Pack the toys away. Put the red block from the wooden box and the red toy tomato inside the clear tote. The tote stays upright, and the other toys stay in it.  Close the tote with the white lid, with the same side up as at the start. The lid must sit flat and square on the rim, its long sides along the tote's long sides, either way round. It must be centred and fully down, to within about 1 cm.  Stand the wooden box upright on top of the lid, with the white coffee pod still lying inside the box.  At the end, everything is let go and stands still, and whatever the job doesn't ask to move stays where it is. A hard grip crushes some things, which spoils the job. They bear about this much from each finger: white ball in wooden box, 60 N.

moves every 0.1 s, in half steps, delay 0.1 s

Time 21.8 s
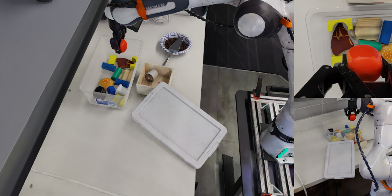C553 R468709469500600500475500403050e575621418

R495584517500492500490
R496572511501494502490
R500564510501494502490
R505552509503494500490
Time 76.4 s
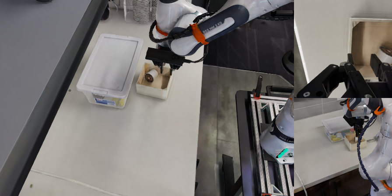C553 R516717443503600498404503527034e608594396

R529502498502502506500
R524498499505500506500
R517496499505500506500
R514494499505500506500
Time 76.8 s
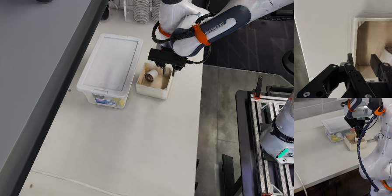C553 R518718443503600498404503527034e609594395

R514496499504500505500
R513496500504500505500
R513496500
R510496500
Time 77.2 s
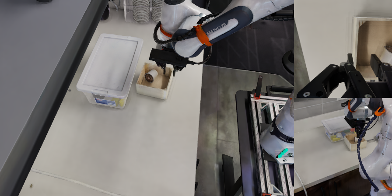C553 R519718443501600499404502528034e610594395

R506496498
hold
hold
R494502499
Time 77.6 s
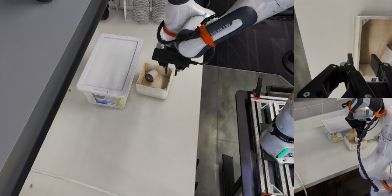C553 R521717443500600500404500528034e612593393

R496504501
R497504502
R497504502
R497504502
R497504502
R497504502
R497504502
R497502502
R496502501
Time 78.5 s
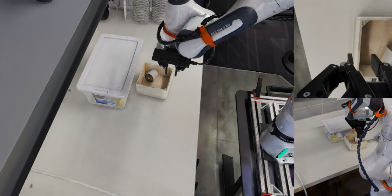C553 R521718442500600499404500527034e612593393

R494500502
R495498504
R497498502
R497498502
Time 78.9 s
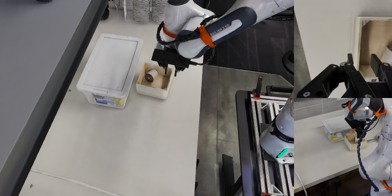C553 R520718443500600499404500527034e612593394

hold
hold
hold
hold
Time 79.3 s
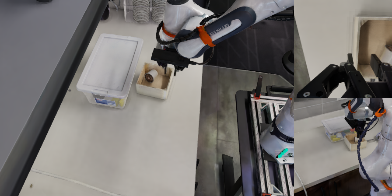C553 R520718443500600499404500527034e611593394

hold
R502522499
R502542499
R502550499
R502554499
R503550498
R506542498
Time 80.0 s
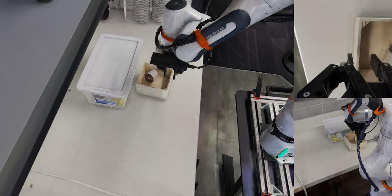C553 R519724443501600499404501527034e608594396

R506534498
R507526499
R507522499
R508522497
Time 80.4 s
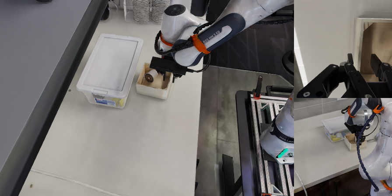C553 R519729443501600498404501527034e605596398

R508522497
R508520497
R508516497504502502466
R508510497504502502466
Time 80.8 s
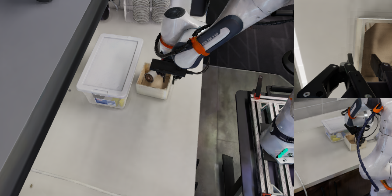C553 R519731443501600498404501527034e603596399

R508506497504502502468
R509502495501502502478
R509502495501502502487
R508500497501502502494
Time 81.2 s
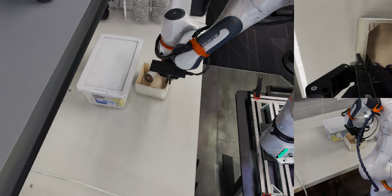C553 R519732443501600499404501527005e603596399

R509500495501502502494
R509500495501502502494
R508500497
R508500497
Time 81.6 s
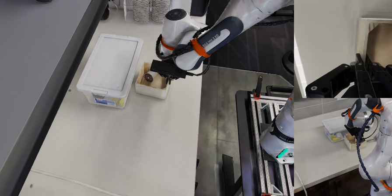C553 R519732443500600499404500527005e603596399

R508500497
R506500498
R506500498
hold
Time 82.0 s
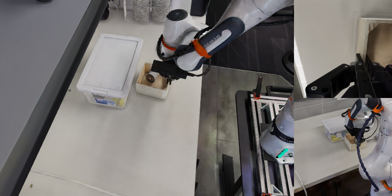C553 R520732443499600500404499528005e604596399

hold
hold
hold
hold
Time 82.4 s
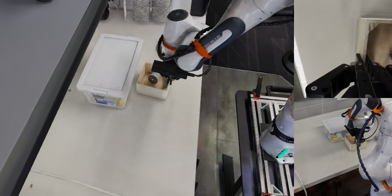C553 R520732442499600500404499528005e604596399

hold
R510470500
R520442497
R520396497
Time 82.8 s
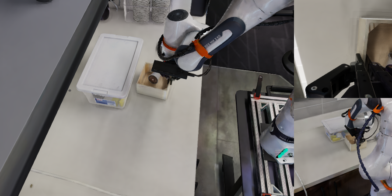C553 R521732442500600500404500528005e605595398

R515354496
R505326496
R496314498
R489360499
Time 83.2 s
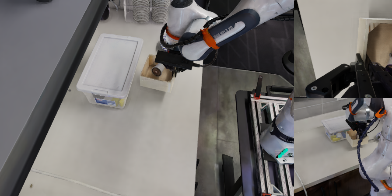C553 R524716442502600500404501529005e614593392

R466382502
R443402505497496502494
R415426511496494501494
R393442516494494502494
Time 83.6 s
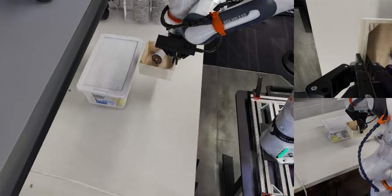C553 R523699442500600502404500528005e621591388

R380462519493494501494
R372484522494496499494
R367498521494496499494
R367504521494496499494
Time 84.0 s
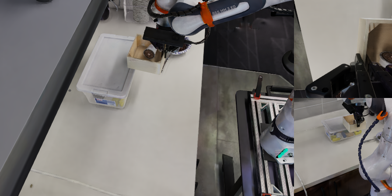C553 R511694444499600502403499526005e614592391

R394504518494496499494
R395502519
R394502520
R389500521497496500494
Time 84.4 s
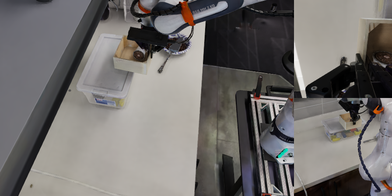C553 R498696447499600501403499524005e603596397

R400500518
R408502516
R419500513
R426498513
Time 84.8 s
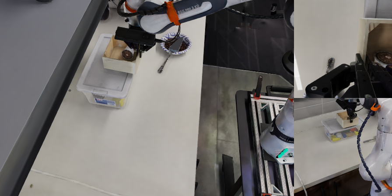C553 R488698448499600501403499523005e595600401

R435496511
R442494510
R448494508497498500494
R452494507
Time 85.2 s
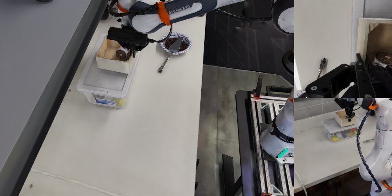C553 R482698450499600501403499523005e590603403

R454496506
R454496506
R458496505
R465494505
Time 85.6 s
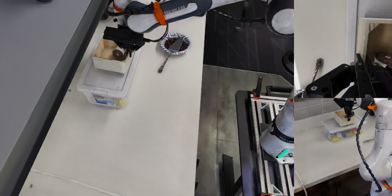C553 R478699450499600501402499522005e587605404

R470494504
R474492503
R476492501
R477492500
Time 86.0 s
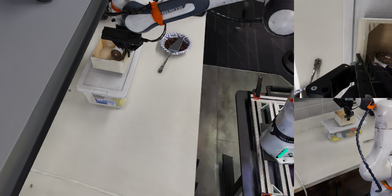C553 R477699451500600500402500522005e586606405

R478492502
R484494502
R490494503
R495496504
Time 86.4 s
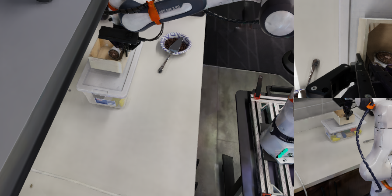C553 R475698451500600500402500522005e584607406

hold
hold
R504500499
R503500498
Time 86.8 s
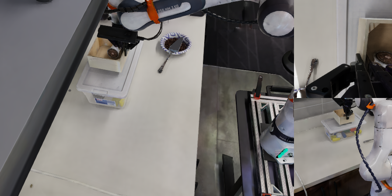C553 R474698451500600500402500522005e584607406

R503500498
R503500498
R503500498
R503500498
R503500498
R503500498
R503500498
R503500498
R503500498
R503500498
R503500498
R503500498
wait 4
R502506499
R500512500
